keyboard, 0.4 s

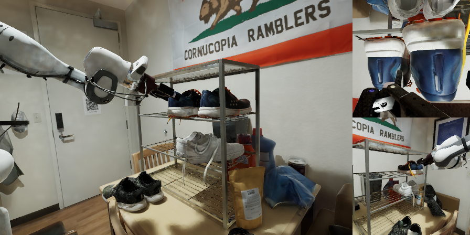R -10 7 724, 77 47 44, -50 1 87, 86. Camera 514, -1 12 99, 100 6 0

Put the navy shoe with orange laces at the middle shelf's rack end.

> a11 r51 s7 k2 x5
